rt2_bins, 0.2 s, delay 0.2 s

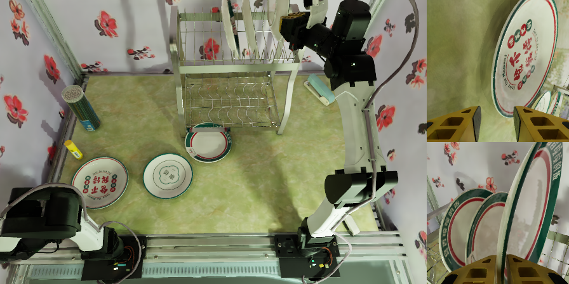R 462 -194 494, 81 57 -13, 56 -82 -6, 6. L 97 435 61, 70 -26 -66, 63 -22 75, 29. Camera -171 0 951, 51 -1 -86, -1 -100 1

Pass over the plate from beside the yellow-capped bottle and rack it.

0 130 128 125 128 129 128 255 128 128 128 128 128 128 172
